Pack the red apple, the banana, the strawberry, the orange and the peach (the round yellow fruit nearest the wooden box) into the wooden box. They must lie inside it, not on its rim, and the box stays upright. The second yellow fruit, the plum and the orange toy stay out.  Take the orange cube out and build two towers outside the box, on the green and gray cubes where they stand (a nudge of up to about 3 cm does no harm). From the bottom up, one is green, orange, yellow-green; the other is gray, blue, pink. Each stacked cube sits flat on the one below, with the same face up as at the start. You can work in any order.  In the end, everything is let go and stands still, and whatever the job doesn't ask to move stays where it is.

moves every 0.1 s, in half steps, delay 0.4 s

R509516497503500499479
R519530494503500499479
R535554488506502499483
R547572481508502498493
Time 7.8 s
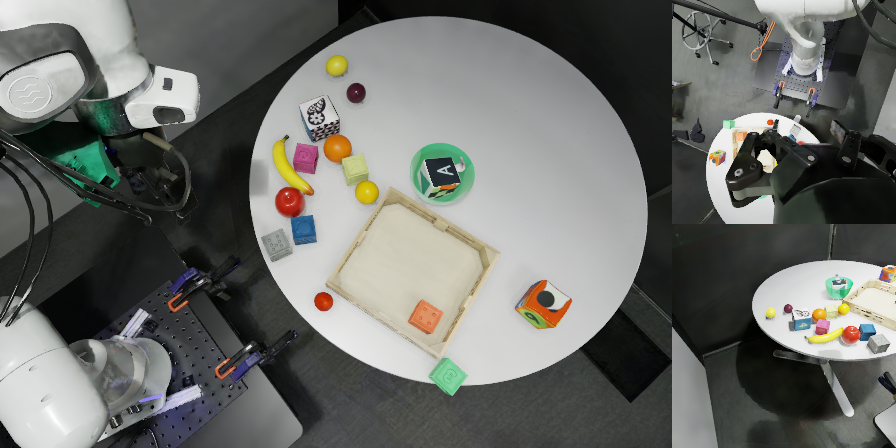C573 R437654302496594465420518558088e371586230

R549572478508500498500
R554576474508500498500
R555578473509498497500
R560582473509498497500
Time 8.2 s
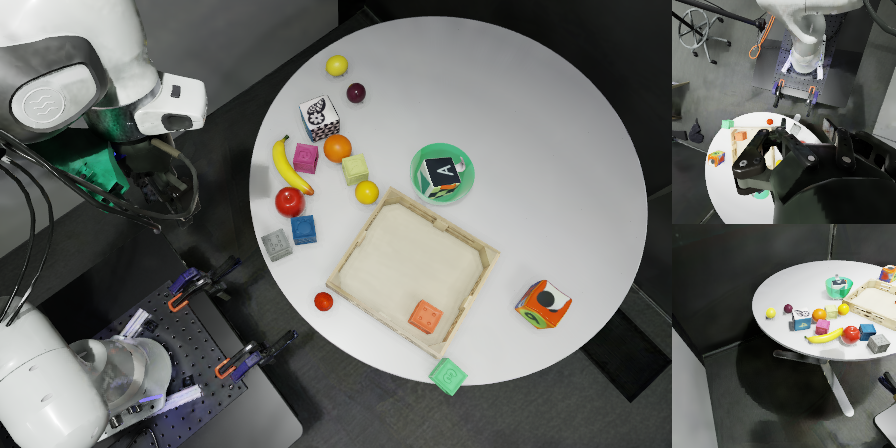C573 R439658302495594467421517559067e371586230

R549564475508498496500
R549566475506498495500
R551568475508498496500
R557576474508498496500
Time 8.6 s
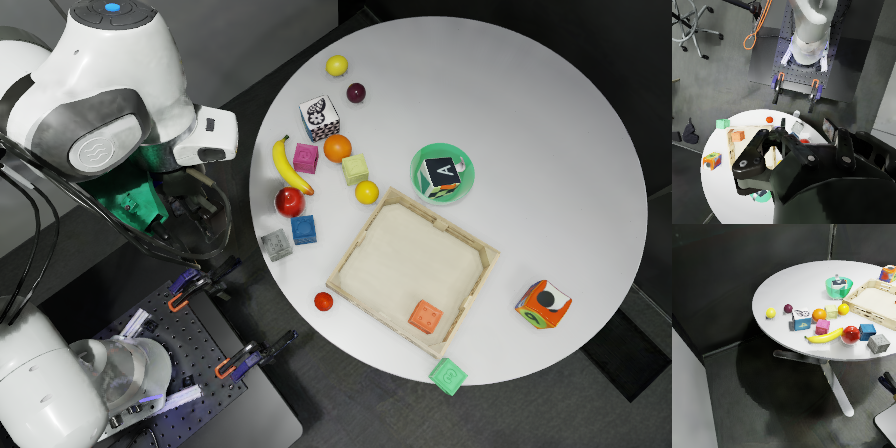C573 R446669300495596471422514561068e372586229

R547562474507498497500
R549566475507498497500
R550568476507498497500
R557576474508498496500
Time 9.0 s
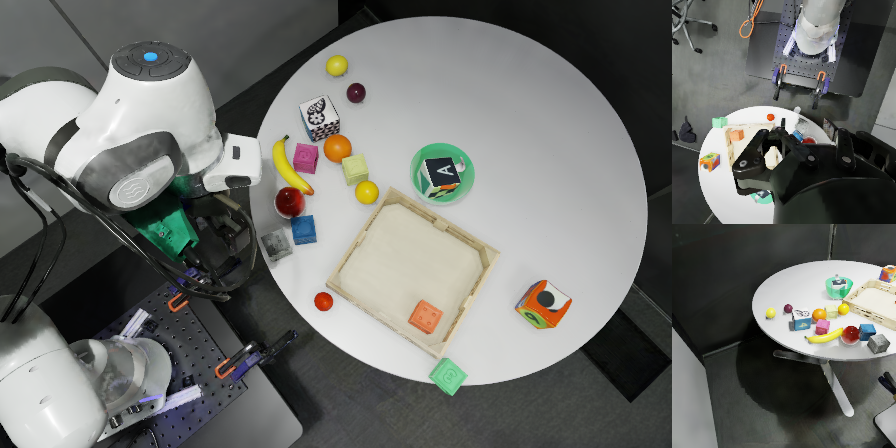C573 R452679298496597475423512562068e374586230

R549564475505496496500
R549568475507496497500
R551570475507496497500
R557578474508498496500
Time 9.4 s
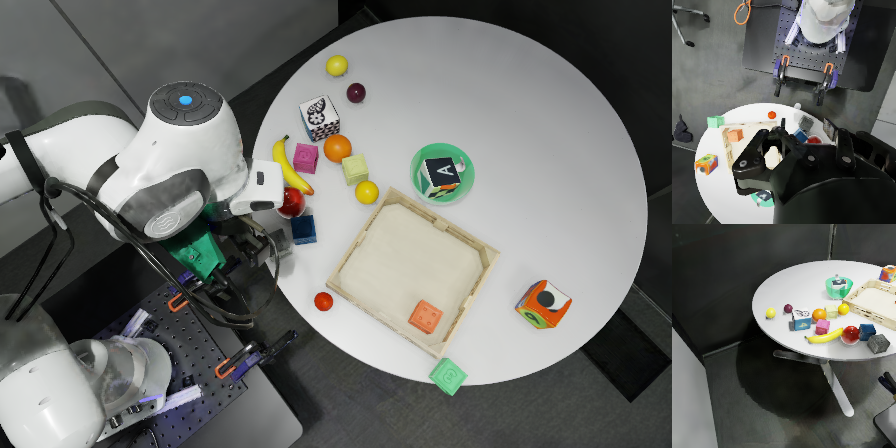C573 R458689295496598480423510563068e377585232

R547564474507498497500
R547568474507498497500
R550570476507496497500
R554578474507496497500
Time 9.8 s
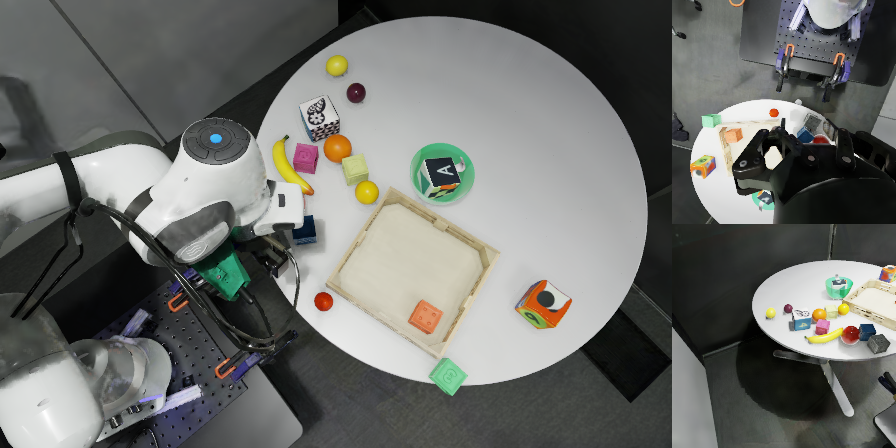C573 R464698293497599483423508564068e381583235

R546564476504496498500
R547568474504498498500
R550572476507498497500
R554580474507498497500
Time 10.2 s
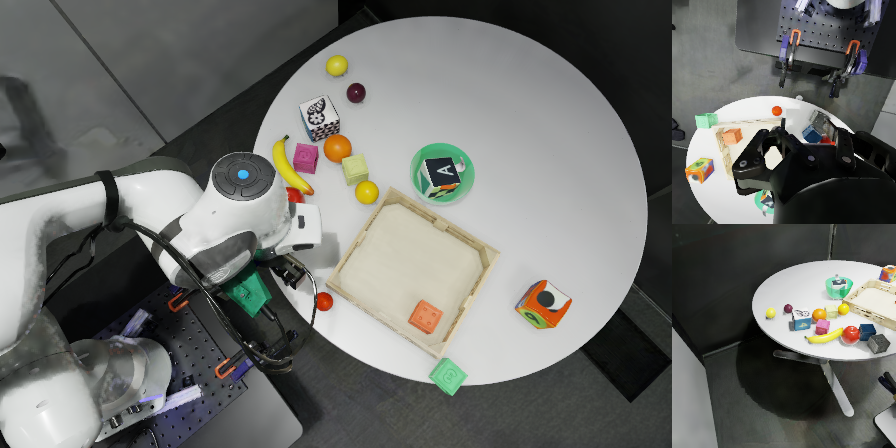C573 R471709291498599488424506565068e388582240

R540564477506496499500
R539568478506498499500
R544570482508498498500
R543562486508498498500
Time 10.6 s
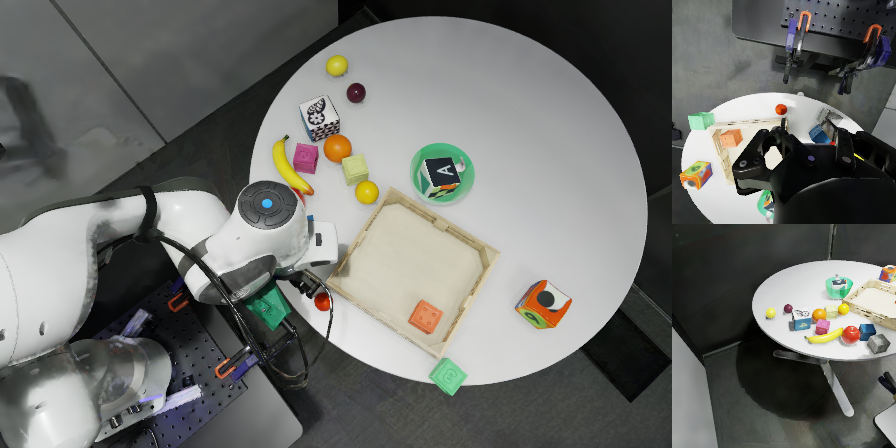C573 R478719289499600492424504565068e398582245

R542564485507498500500
R541562487
R538556490506498499500
R530540492
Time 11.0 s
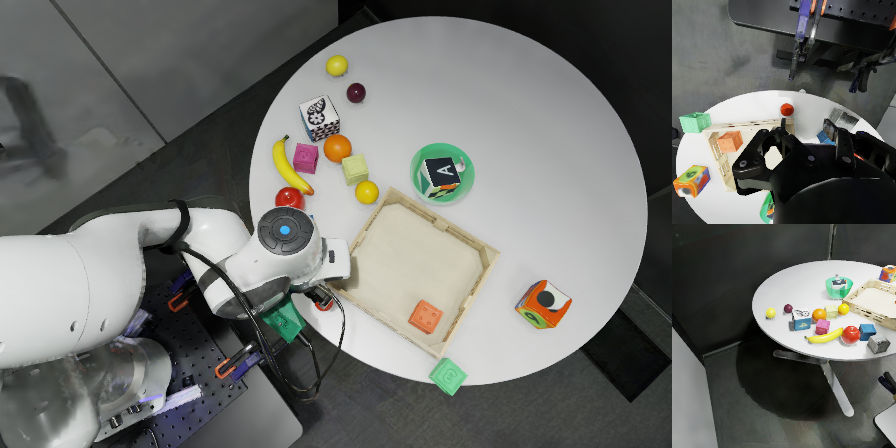C573 R483729286500600495424503565068e407583250

R526534491
R523528491
R522524493504500498500
R521522495
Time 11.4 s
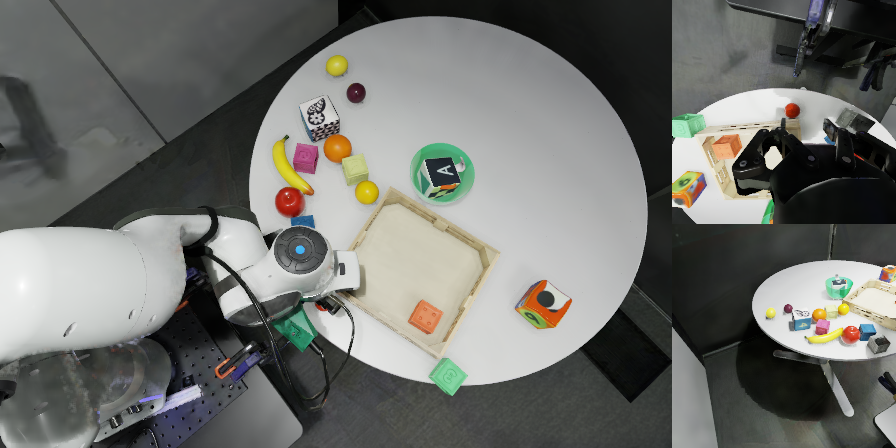C573 R487738284500600497424502565068e416585255

R518520495
R515518496
R514518497
R513520499
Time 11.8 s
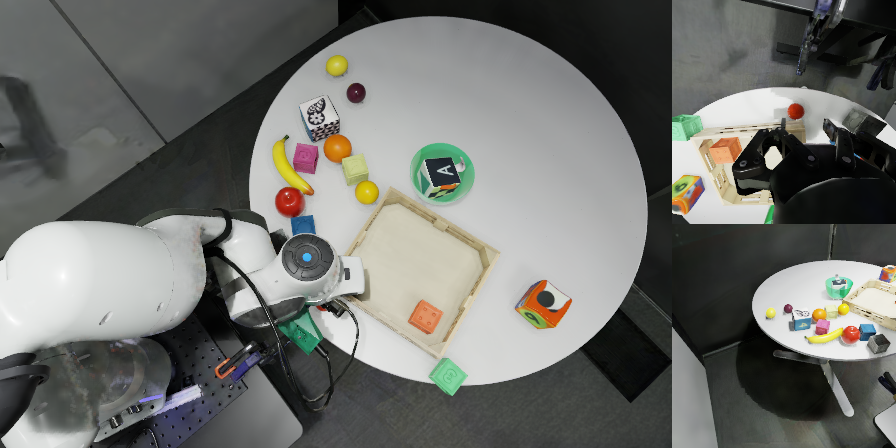C573 R489742283500600498424501565068e421587258

R510516500
R510510500
R509504501
R509500501
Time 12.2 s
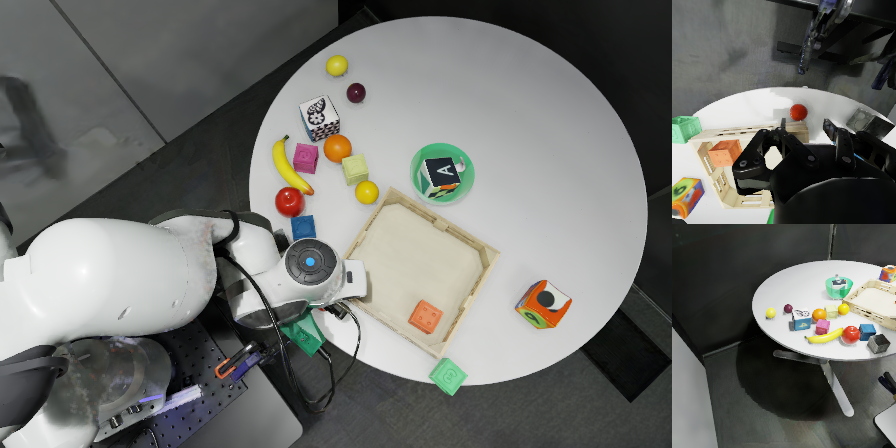C573 R490745283500600498424501565068e424588260

R509500501
R507500500
R506500499
hold
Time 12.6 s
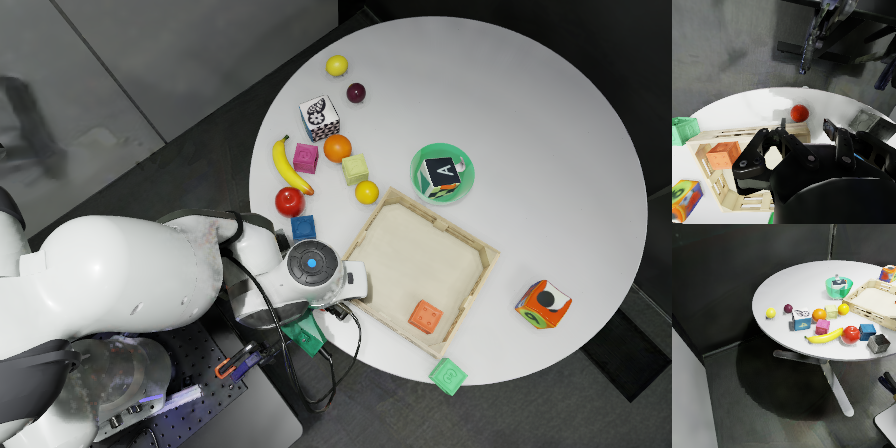C573 R490746282500600498424501565068e426589261

hold
hold
hold
hold
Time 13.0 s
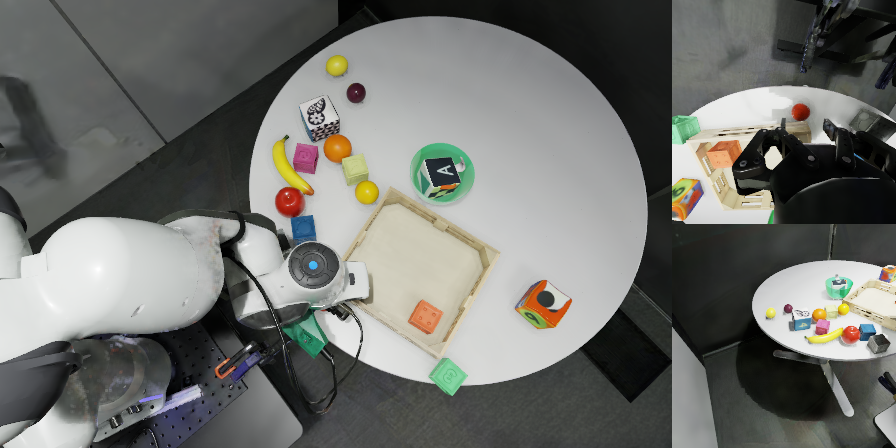C573 R491746282500600499424501565068e426589260

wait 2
R499518504
R499538509
R499560509
R498576506
R501580503
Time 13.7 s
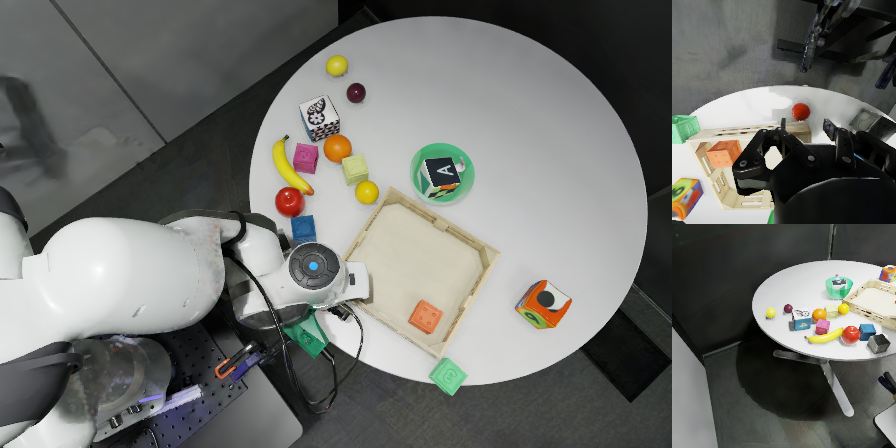C573 R491746283500600499424501565068e427590261

R503578499
R504566501
R504556501
R504542501
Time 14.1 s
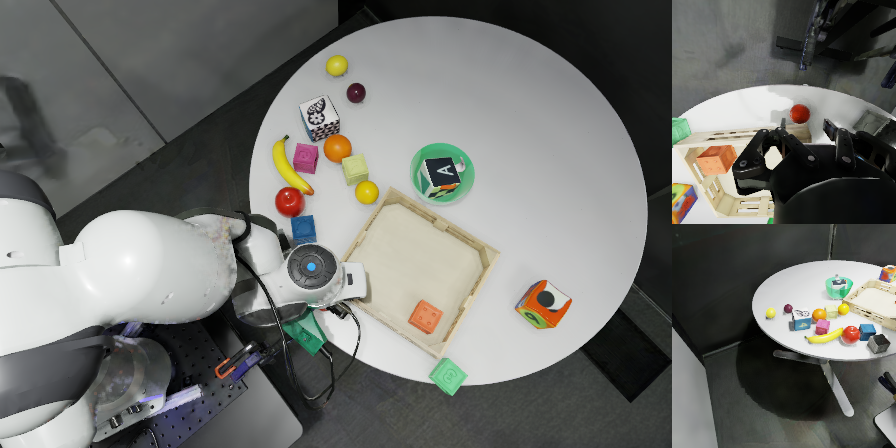C573 R490752284501600499424501565068e431592263

R504532501
R504516498
R502502494
R501496496
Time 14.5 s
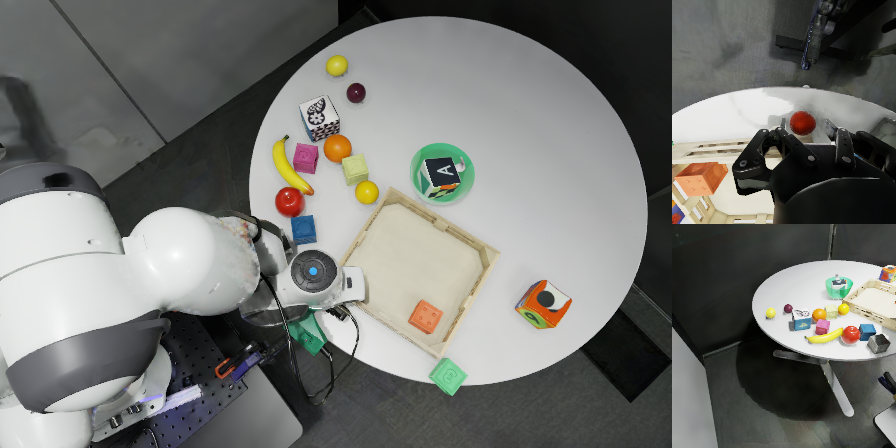C573 R490763284500600499424501565068e440599267

R499494497
R498494499502500501460
R498494499502500501460
R498494499502500501460
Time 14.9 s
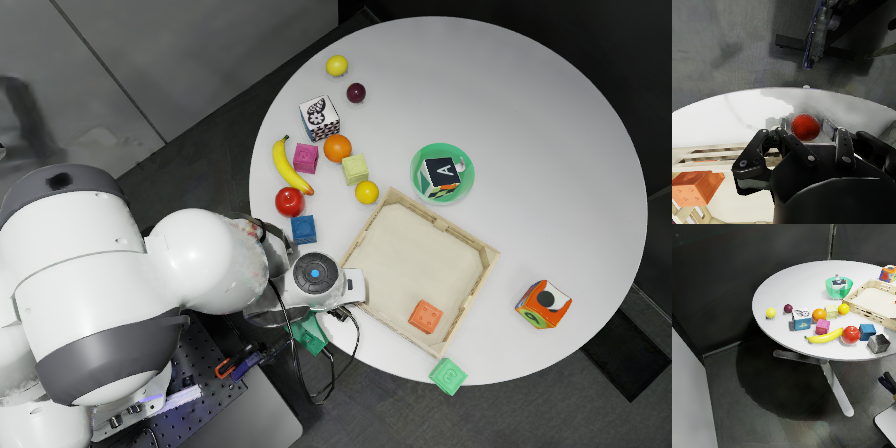C573 R490766283500600499424501565068e443601268

R498494499500500500460
R498494499500500500460
R497494501500498500460
R497494501500498500460
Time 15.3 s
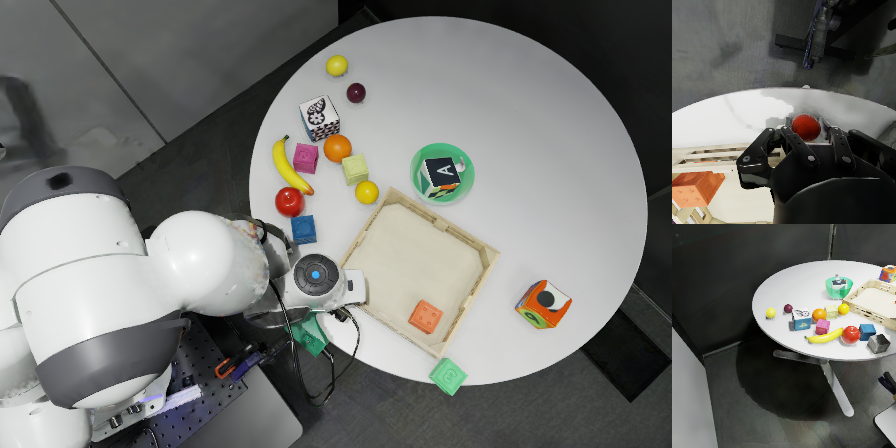C573 R490766283500600499424501565054e443601268

R497494501500500500460
R496496499
R496496499
R494498498
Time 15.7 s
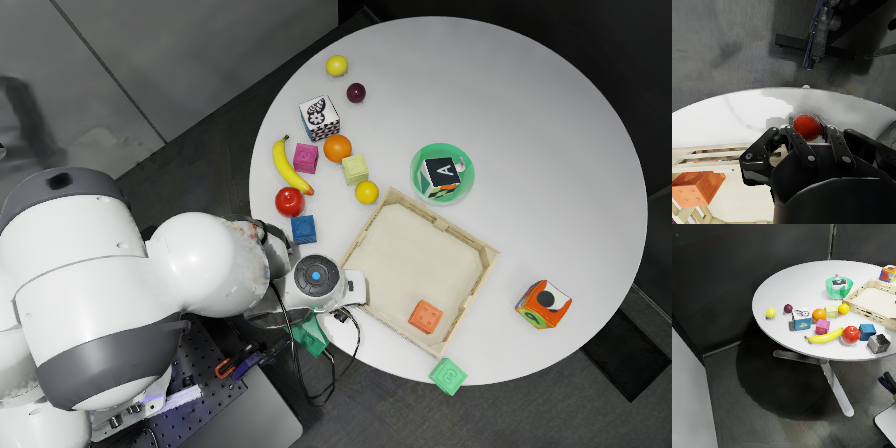C573 R491766283500600499424501565044e443601267

R494498498
R496500499
hold
hold
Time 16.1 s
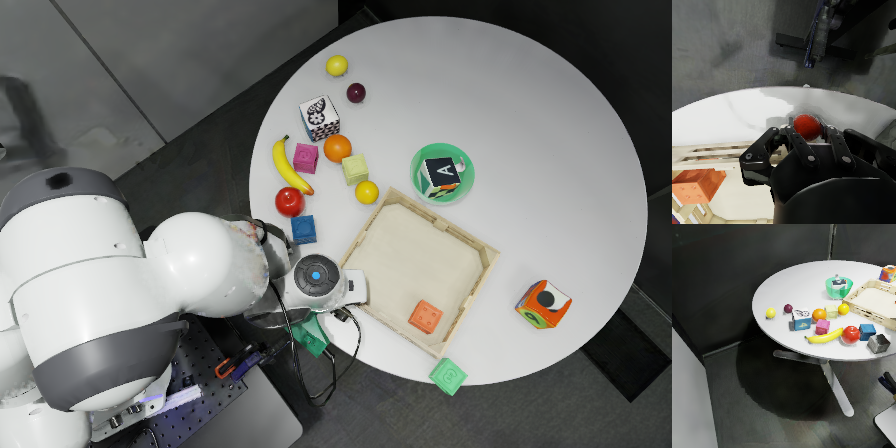C573 R491766283501600500424501564044e443601267

hold
R488486496
R477470491
R480442491
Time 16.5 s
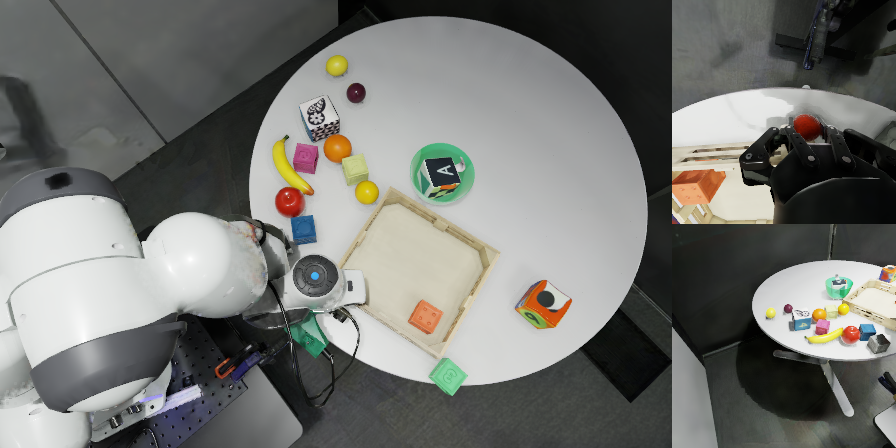C573 R490765283500600500424501564044e442600267

R485418494
R509394501
R527380507
R551398514
R570424519
R575454518
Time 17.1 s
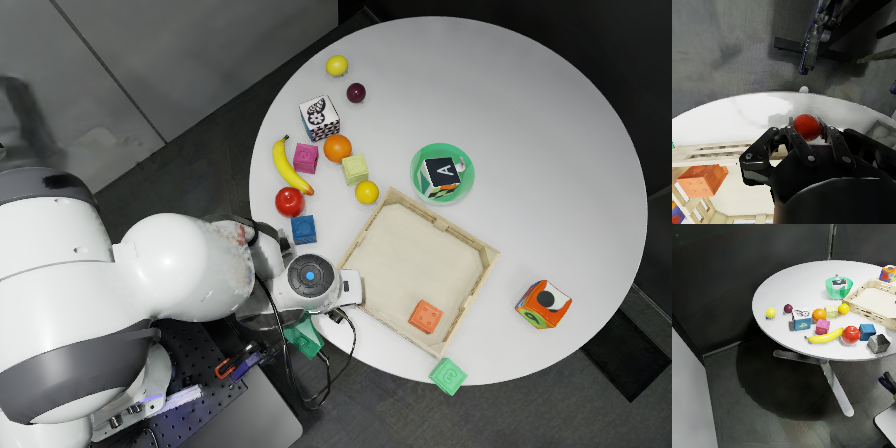C573 R488759282499600500424500564044e437596265

R588488520
R597510521
R607524525
R612538524494500501490
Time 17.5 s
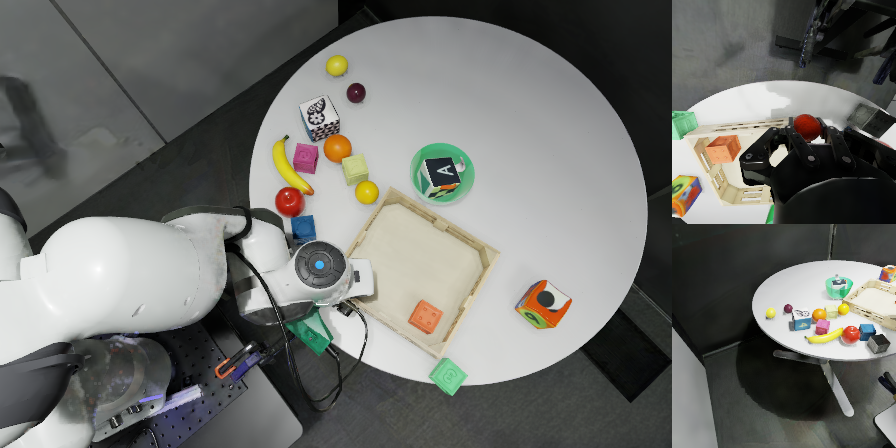C573 R494744285500600501423499564044e426589260

R617548525494500501490
R618554523
R618556526
R617556527
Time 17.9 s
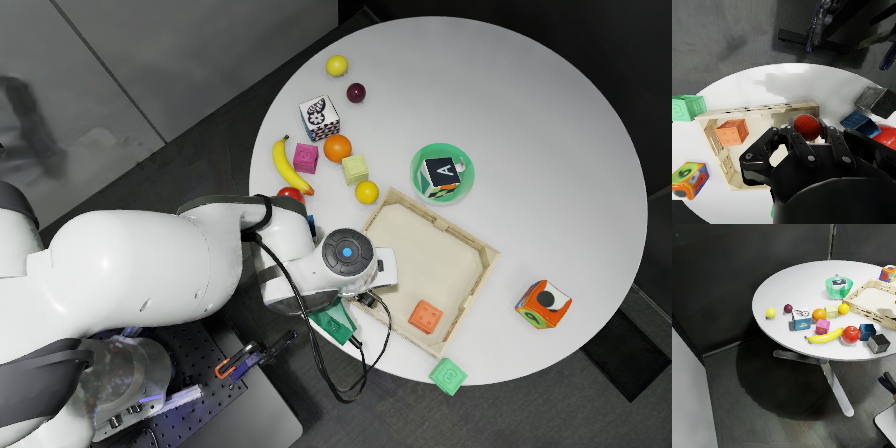C573 R505740289500600502423499564044e429591261

R608554526
R606554527
R606558529
R592554525
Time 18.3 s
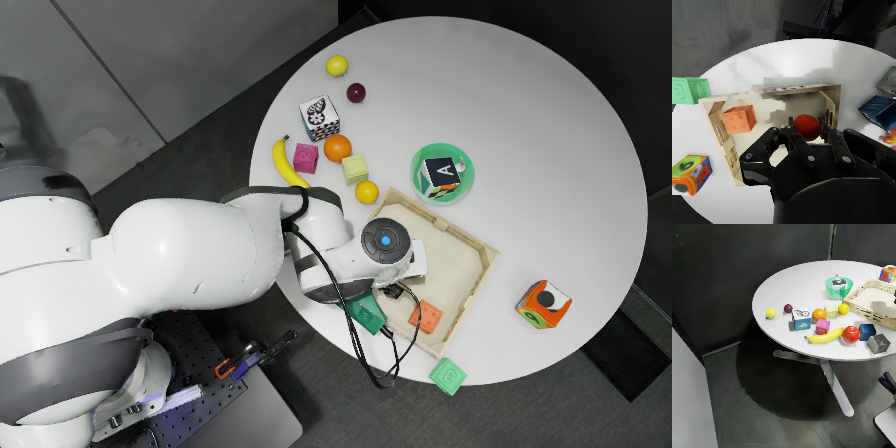C573 R518744293500600501424500564044e438597266

R592558525
R588562524
R572556518
R566560517
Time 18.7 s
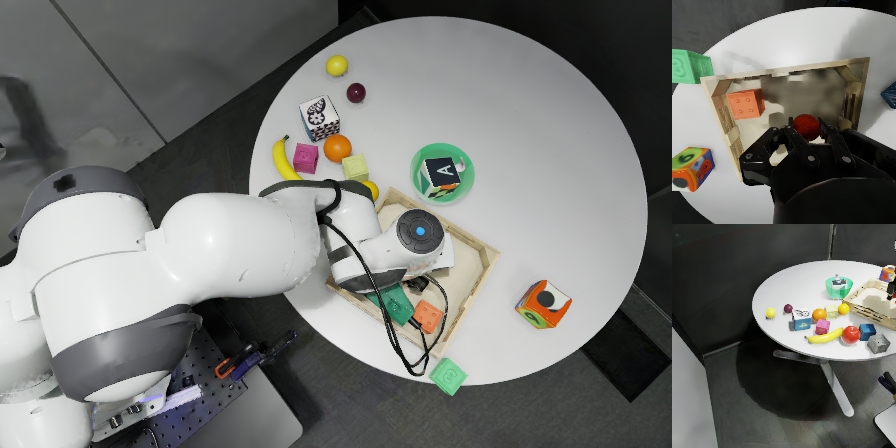C573 R531747297500600500424500564044e446605269

R559560514
R553558512
R542558510
R534558507
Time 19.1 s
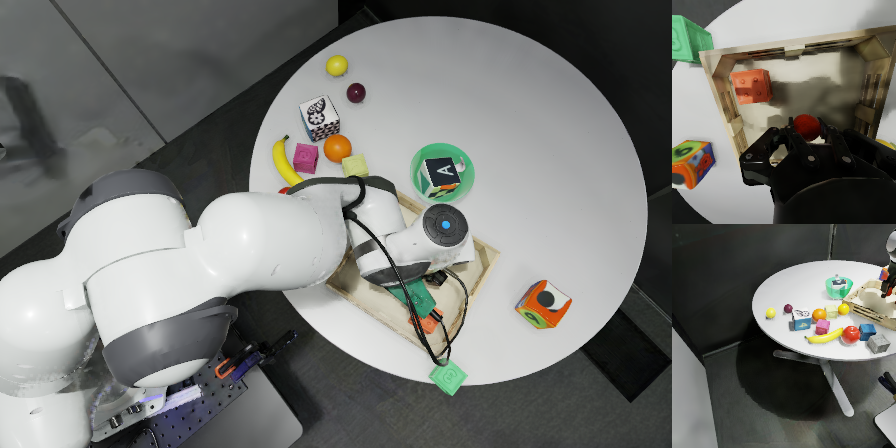C573 R541751300500600500423500564044e453612271

R525556505
R520548502
R516546501
R514544500
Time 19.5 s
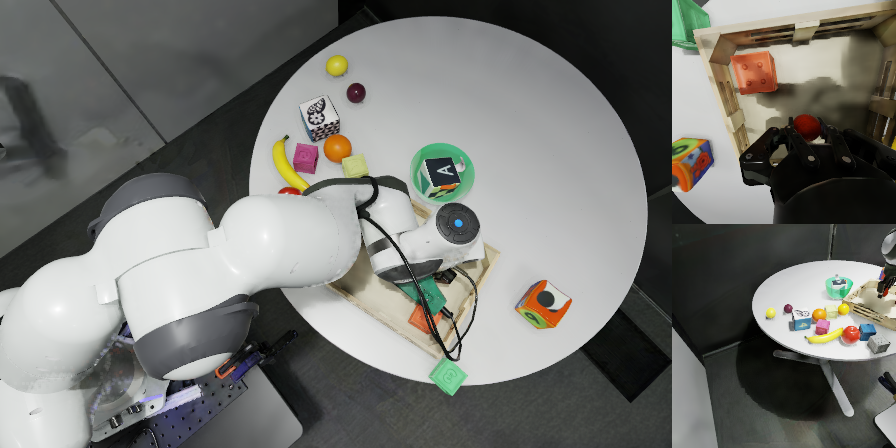C573 R546755302500600500423500564044e457618273

R512542501
R506538499
R501534496
R501530496
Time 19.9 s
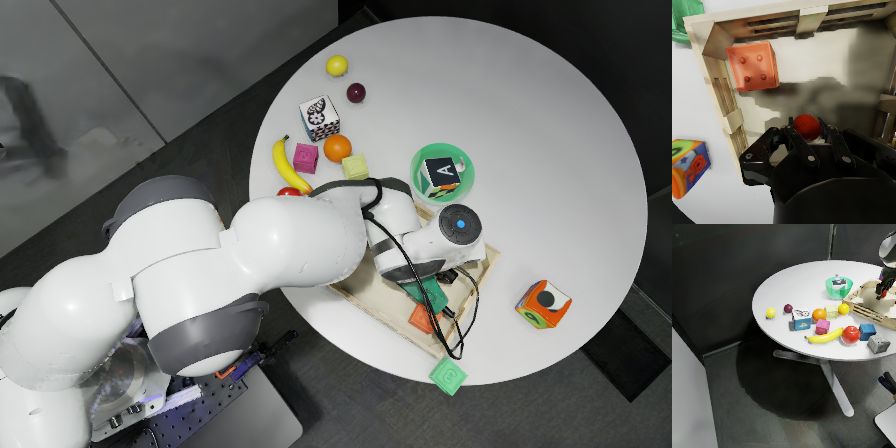C573 R547759302500600500423500564044e458621273

R502530497
R502528497
R502528497
R502528497
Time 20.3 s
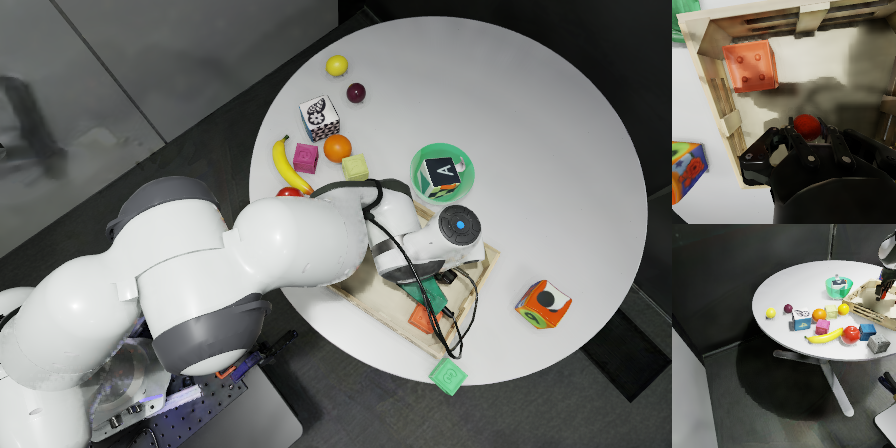C573 R547760302499600500423500564044e459622274

R502528497
R503526495
R507520497
R506512499
R506502502
R506496502
R506494502
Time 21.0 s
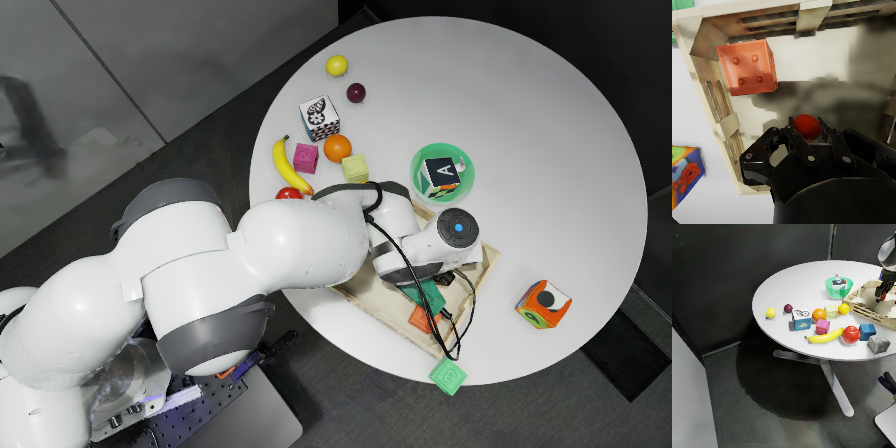C573 R547762302499600500423499564044e460623274

R504496501
hold
hold
R497500498
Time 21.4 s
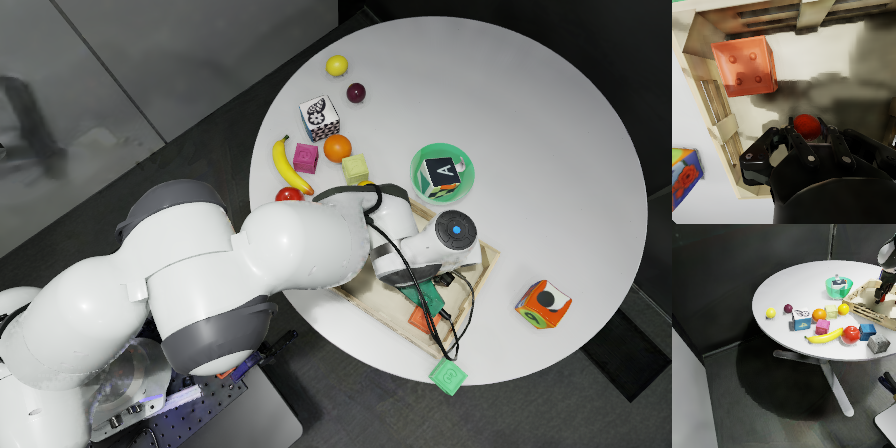C573 R547764302500600500424500564044e460624274

R497500498
R497500498
R497500498
hold
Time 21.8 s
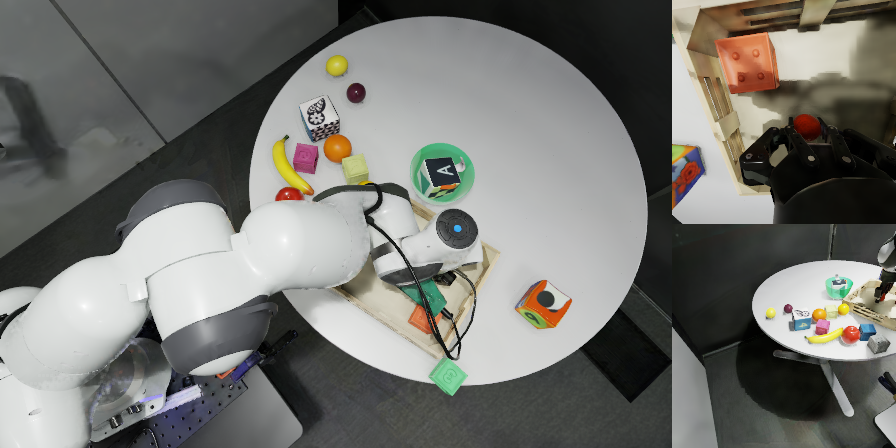C573 R548764302500600500423500564044e460624274

hold
hold
hold
R500500500500500500521
R500500500500500500521
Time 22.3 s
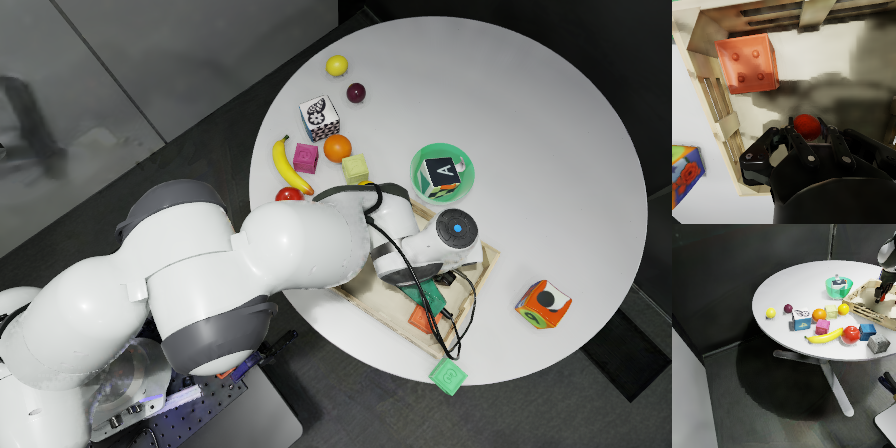C573 R548764302500600500423500564044e460624274

R500500500500500500521
R500500500500500500513
hold
hold
